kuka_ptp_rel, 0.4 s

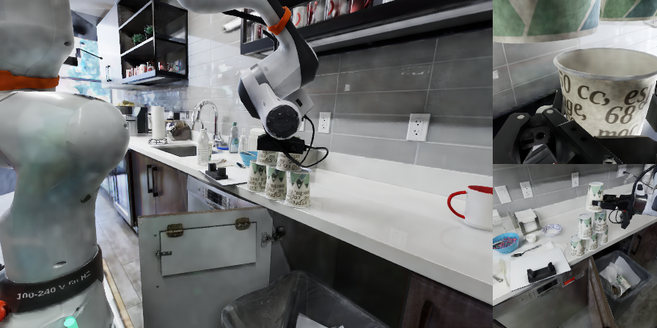R joints 35 -3 -37 -138 126 117 -144, 630 131 298, 73 69 4, -69 72 6, 75. Camera 4 -441 297, 63 75 -21, 77 -64 3

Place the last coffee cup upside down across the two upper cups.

PTP_REL {A1 0.20, A2 0.28, A3 0.21, A4 -0.08, A5 0.53, A6 0.16, A7 -0.12}
GRIP(75.3)
